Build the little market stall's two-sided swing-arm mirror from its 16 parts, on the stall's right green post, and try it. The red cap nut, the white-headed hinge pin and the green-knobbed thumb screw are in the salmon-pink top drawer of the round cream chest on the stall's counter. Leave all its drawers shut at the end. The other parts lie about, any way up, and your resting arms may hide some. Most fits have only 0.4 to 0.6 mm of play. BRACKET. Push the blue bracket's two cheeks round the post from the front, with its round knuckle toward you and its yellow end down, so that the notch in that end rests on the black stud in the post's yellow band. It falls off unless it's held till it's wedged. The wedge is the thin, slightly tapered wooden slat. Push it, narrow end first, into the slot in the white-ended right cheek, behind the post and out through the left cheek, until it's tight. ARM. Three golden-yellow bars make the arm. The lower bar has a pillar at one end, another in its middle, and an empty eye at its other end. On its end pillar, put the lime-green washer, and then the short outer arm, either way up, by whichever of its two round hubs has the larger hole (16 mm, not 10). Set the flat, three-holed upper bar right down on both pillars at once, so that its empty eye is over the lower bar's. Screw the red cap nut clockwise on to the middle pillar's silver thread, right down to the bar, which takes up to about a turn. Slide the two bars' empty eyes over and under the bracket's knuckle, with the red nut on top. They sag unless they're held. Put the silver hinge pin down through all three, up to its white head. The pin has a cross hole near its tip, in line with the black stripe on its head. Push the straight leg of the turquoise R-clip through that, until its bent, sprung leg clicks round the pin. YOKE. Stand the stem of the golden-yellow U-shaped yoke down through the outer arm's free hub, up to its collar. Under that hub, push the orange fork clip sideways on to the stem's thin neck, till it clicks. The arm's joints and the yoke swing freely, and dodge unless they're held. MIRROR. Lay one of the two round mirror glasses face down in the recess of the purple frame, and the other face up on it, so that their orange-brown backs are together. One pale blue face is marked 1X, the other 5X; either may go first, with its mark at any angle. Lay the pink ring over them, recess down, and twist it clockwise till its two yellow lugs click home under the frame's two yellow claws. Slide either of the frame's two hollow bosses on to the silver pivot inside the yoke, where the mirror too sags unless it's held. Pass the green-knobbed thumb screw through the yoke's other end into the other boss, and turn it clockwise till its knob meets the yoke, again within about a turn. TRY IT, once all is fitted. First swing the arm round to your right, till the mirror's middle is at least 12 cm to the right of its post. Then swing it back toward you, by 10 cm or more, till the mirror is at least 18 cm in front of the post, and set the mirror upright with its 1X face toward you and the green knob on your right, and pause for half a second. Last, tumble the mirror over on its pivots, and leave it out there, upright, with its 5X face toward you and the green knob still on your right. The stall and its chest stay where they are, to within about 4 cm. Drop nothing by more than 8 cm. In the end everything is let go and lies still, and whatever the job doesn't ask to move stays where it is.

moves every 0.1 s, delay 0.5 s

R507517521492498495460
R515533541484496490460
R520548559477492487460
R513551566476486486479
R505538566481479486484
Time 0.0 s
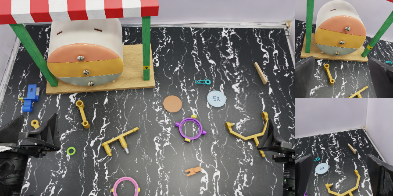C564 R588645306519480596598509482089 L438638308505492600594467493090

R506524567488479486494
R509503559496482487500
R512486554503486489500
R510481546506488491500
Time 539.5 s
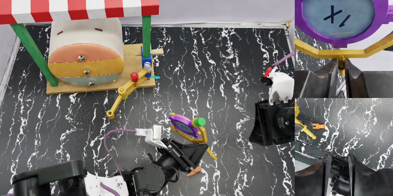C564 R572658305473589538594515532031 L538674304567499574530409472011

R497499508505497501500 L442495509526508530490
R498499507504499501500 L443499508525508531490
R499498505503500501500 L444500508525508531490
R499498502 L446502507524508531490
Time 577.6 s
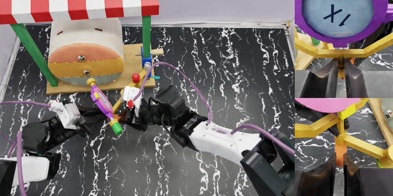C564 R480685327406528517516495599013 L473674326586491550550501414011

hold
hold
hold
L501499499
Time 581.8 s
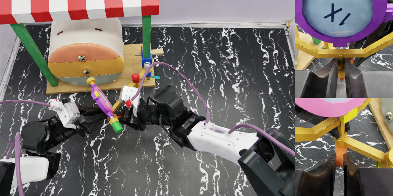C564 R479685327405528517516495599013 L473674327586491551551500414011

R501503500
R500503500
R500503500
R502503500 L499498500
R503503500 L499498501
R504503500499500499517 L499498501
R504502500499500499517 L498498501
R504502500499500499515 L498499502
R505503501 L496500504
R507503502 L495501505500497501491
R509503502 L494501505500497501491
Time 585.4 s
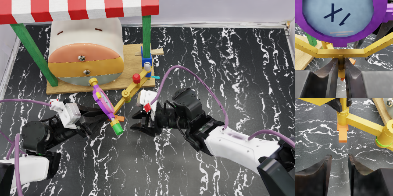C564 R490686324405528515515497599029 L474673325587491548548500412011

L494502506501496501491
L494502505501496501491
L494502505501496501491
R522493494497509498500 L494502505501496501491
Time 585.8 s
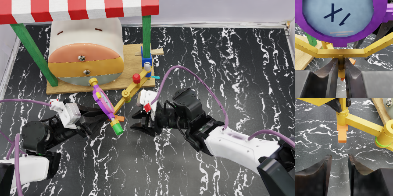C564 R490685324405528516515496599029 L474673325587491548548500412011

R545486487495518496500 L494502505501496501491
R566478481492527494500 L494502505501496501491
R575473482491532494500 L494502506501496501491
R578478483488535493500 L495503507501494501491
R582493481483537490500 L497503509501492502491
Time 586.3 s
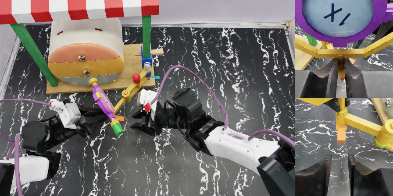C564 R491686324406529517517496599029 L474673325587491548548500412011

R585504478479538489500 L501504508501490502491
R587508476477539489500 L503504508501488502491
R589511474476539489500 L505504508502486503491
R589509474476539489500 L506504509502483503490
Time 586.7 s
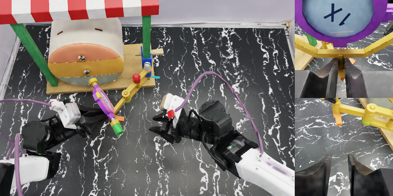C564 R511671317413527541541493591029 L474673325588491548548500412011

R588500474477539490500 L511504508503482503490
R587493472479538492500 L515503507503482503490
R586492470480537493500 L518503509503482503490
R584494467480535494500 L519503511503482503490
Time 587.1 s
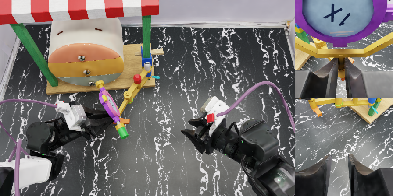C564 R535663310433534566570498571029 L480673322589491544544499410011

R555501471483523496500 L521502513503483503490
R523506477487508498500 L525502514503485503490
R495511484489496500500 L529502516502487503490
R490509489492494501500 L530502517502487504490
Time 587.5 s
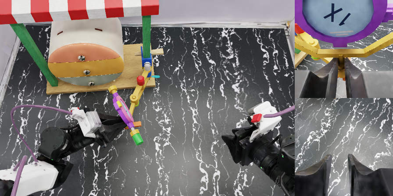C564 R561656304466544583593500538029 L490673318588492546546500411011

R493504494495495501500 L530502520502487504490
R495502496496497501500 L531502522502487504490
R496500498497498501500 L531503524501487504490
R497499499 L530503526501486504490
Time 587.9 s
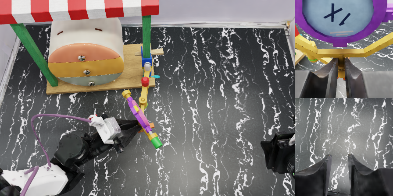C564 R577655298489553584599499513029 L501674316586493551551502414011

L529504529501486504490
L528504531501485504490
L527505534501485504490
L525505536501484505491
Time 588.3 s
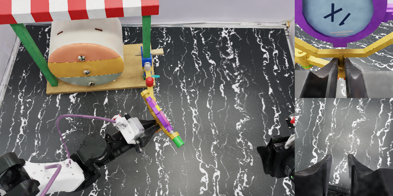C564 R575656297486556581599501517029 L514674318584494554554502416011

L523505538501484505491
L521506540501483505491
L518506542501483505491
L516506543501482505491
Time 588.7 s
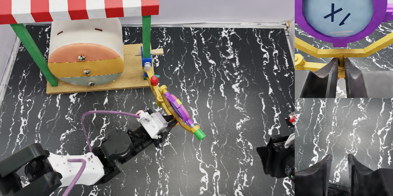C564 R575656297485558580598501517029 L526674322580495559559502420011

L513506546501481505491
L510505549500480505491
L507504549501481504491
L505502548501482504491
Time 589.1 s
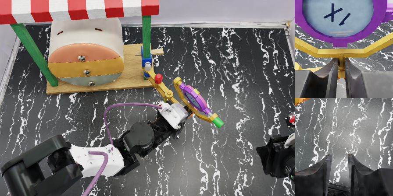C564 R575656297485557580598501518029 L536674331575496566566502425011

L502501542502484503491
L499499538502486502491
L495499527502489502491
L492499521502491502491
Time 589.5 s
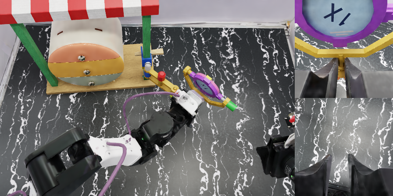C564 R575656297485557580598501518029 L544674341568497573574502432011

L490499516502492502491
L490499516503492502491
L490498516503492501491
L490497516503492501491
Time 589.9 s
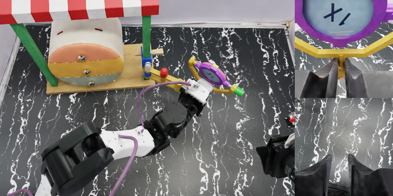C564 R575656297485557580598501517029 L548674348562498578578502438011

L490497515503493501491
L491497511502494501491
L493497508502495501491
L493497507501496500491
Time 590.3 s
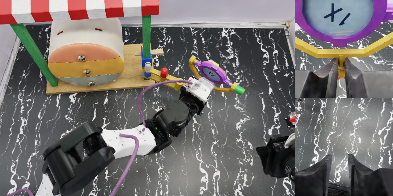C564 R575656297485557580598501517029 L548674349561498579579503439011

L494498506501497500491
L494498505
L494498505
L495498504
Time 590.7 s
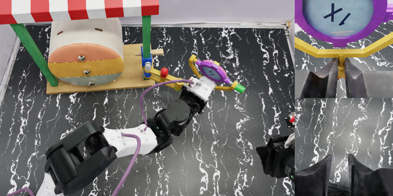C564 R575656297485557580598501517029 L548674350560498580580504440011

L496498503
L498498501
L501498498
L504498496
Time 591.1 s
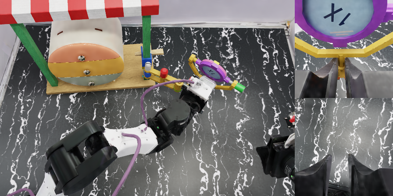C564 R575656297485557580598501517029 L548674351559498581581505441011

L504498495
L504498495
L504499496
L504499496
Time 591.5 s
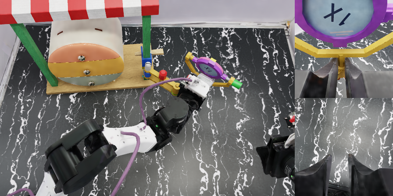C564 R575656297485557580598501517029 L545674353556498583583505444011

L504499496
L503499497
L502499497
L499498493501498498490
L496496488501495497490
L491497478501491497490
L487498469501489498490
L480497463502487498490
L474495461501485498490
L467496464501484498490
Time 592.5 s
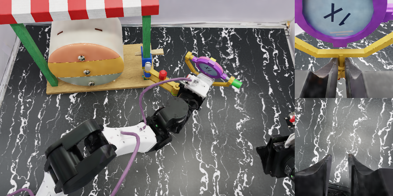C564 R575656297485557581598501517029 L545673353555496583583505445011

L463496466501483499490
L460497468501482499490
L457497470501482499490
L454497472501482498490
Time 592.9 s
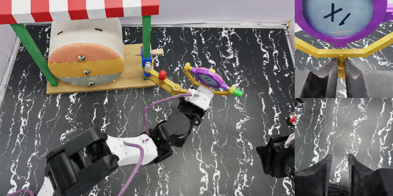C564 R575656297485557581598501517029 L544674342549494587587503451011

L452497474501482498490
L452498478501483499490
L454498482500484499490
L460498487500486500490
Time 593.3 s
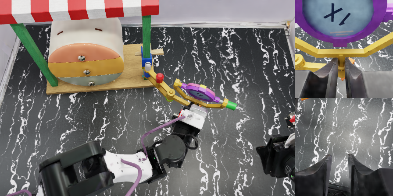C564 R575656297485557581598501517029 L536674331538492592592502462011

L464499491500488500490
L469500493499490501490
L471501494499491502490
L474500495499492501490
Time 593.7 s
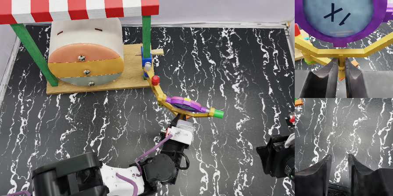C564 R575656297485557581598501517029 L526674323527490596596500473011

L476501496499493502490
L481501498499494502490
L482501498499495503491
L482502498499495503491
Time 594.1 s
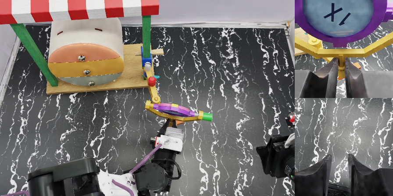C564 R575656297485557581598501517029 L519673321520489597598498480011

L481503498499495504490
L482503498499495504491
L485503499499496504491
L488502499499497503491
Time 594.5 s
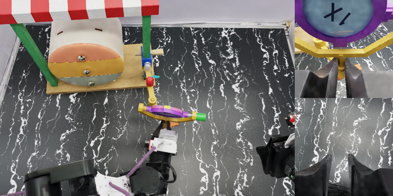C564 R575656297485557581598501517029 L515673320515489598599497484011

L490502499499498503491
L491502499499499503491
L492503499499499503491
L494502499499499503491
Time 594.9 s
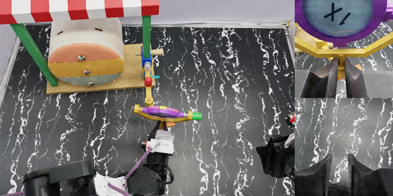C564 R575656297485557581598501517029 L513674319513489599599498487011

L497503500499499503491
L499503500499500503491
L500503500499500503491
L500503500500500503490
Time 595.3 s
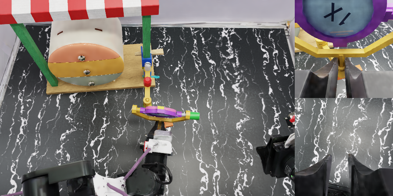C564 R575656297485557581598501517029 L511673319511489599599498488011

L501503501
L501503501
L501503501
L501503501
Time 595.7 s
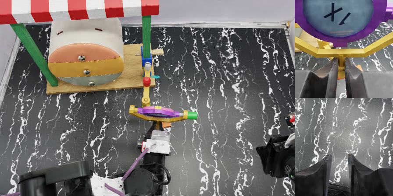C564 R575656297485557581598501517029 L510673319511490599599498489011

L501503501
L501503501
L501503501
L501503500
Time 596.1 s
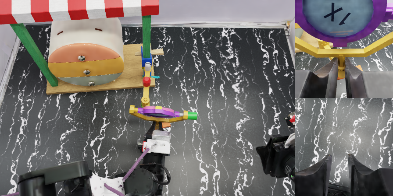C564 R575656297485557581598501517029 L510673319511490599599499489011

L501502500
L501502500
hold
hold
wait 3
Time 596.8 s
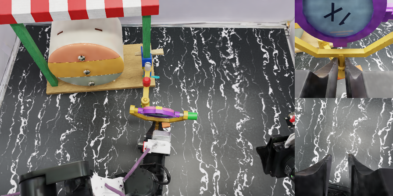C564 R575656297485557581598501517029 L510674319510489599599500489011

R492496502503494502527 L501500499500501500526
R484492505506488504527 L501500498500501500526
R476488507509482505520 L501501498500501500524
R471486508511478505500 L500503498
R470486509513476505500 L500504498
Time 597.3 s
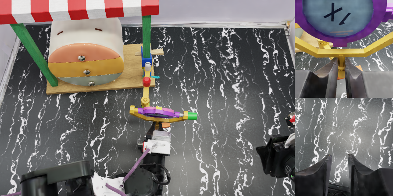C564 R575656297485557581598501517029 L510674319510489599599500489011

R469487509513475505500 L500504498
R469489509513474505500 L500505494500503501500
R469490508512474505500 L501505491500506501500
R468490508512474505500 L501505487500509501500
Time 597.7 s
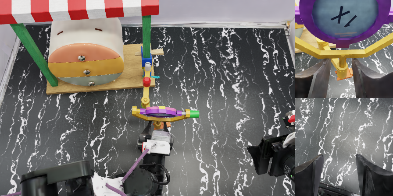C564 R570653298473551581596504529056 L510673319511489599599498489036

R467491507512474505500 L500505484499511501500
R467491507512474505500 L499501480499515500500
R467490506513473505500 L498498475500520499500
R467489505513473505500 L493498473498523501500
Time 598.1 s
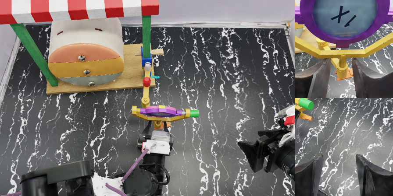C564 R562648301453539579587502550056 L510673319512488599599498488036

R468489504514473505500 L488502473496524502500
R469489503513474505500 L477502480491517504500
R470489502513475505500 L468505488486510506500
R477492500511480504500 L473513494486505509500
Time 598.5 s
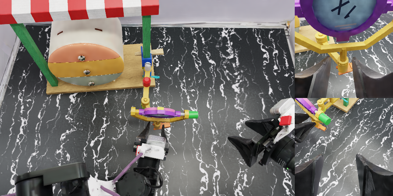C564 R554644304436528571574499567056 L508674315523488596597498476036

R478493499510481504500 L467523498483501513500
R478494499510481504500 L463536497480500518500
R481496498508483503500 L466539497481499518500
R481498499507483503500 L459533496481498516500
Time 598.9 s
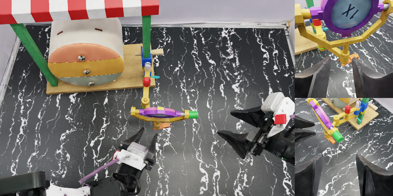C564 R546639308420517557557493582056 L502668309541488591591494458036

R482498498506484503500 L458534495479497518500
R482498497506484504500 L456531495479497518500
R482499497505484503500 L454517493479495514500
R483500497504485503500 L454512491479494513500
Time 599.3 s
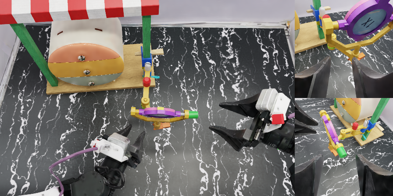C564 R540635309411509544543484589056 L492664310541497591591490459036

R483500497504485503500 L451511490478493513500
R488501496502489502500 L461515490482495512500
R489503496501491502500 L461513487483496512500
R489505495501493501500 L460508483484497511500
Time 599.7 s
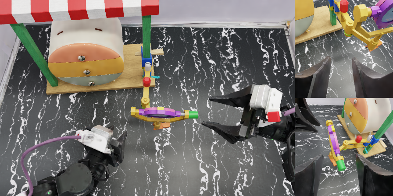C564 R535633311405503532530478593056 L480667310539514591592493462036

R486508496500493501500 L454501482483496510500
R490510497498495501500 L463498485487496508500
R491512498497497500500 L464498482487497508500
R491515498496498500500 L465501480486499509500
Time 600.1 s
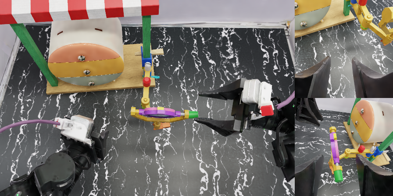C564 R530632313402500521520474594056 L469665310533527590594493468036

R489517498495498499500 L457496478485499509500
R492517500495499499500 L465494482489499507500
R494517502495500499500 L471496480489502506500
R494517502496501499500 L478500479488504506500
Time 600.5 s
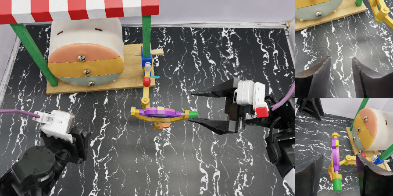C564 R527632313401498515514470594056 L459661308528537589596493473036

R494517501496501499500 L476498479488503506500
R494517501495501499500 L479495481490503505500
R496516502496502499500 L486498483491505505500
R497515503496502499500 L490503485491505504500
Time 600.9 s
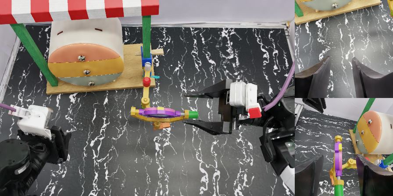C564 R523633312401498510511470595056 L448657306521544587598495479036

R498515502496502499500 L495504487491505503500
R497515502496501499500 L499504490493505503500
R496517502496501499500 L502504492495504502500
R494518501496501499500 L501504493496503502500
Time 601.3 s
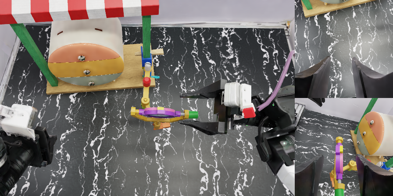C564 R521634312400498509509471595056 L439654302517550585598497482036

R493518501495501499500 L500504494496502502500
R494517501496501498500 L499503494496501502500
R496515502496501498500 L499502495497500501500
R499514502496502498500 L499501497
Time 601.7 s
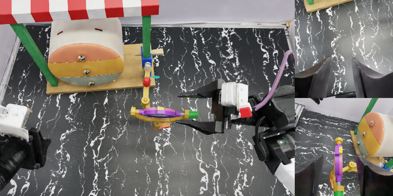C564 R519635312400498508509470595056 L437654301519554582598498479036

R501512502496502499500 L499501499
R502511501497502499500
R501511500497502499500
R502512500496502498500
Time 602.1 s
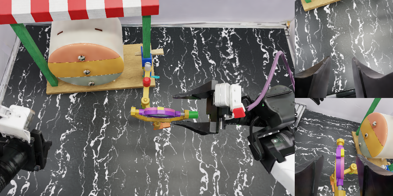C564 R517637312400498507507471595056 L438655299520556581597498477036

R502511500496502498500
R501507500497501499500
R501505499
R501503499
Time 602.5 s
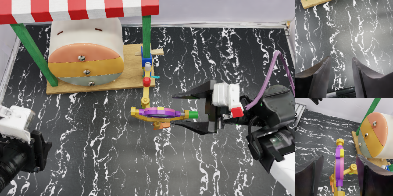C564 R517637313400498507508471595056 L438655299520557580597498477036

hold
hold
hold
R500498499
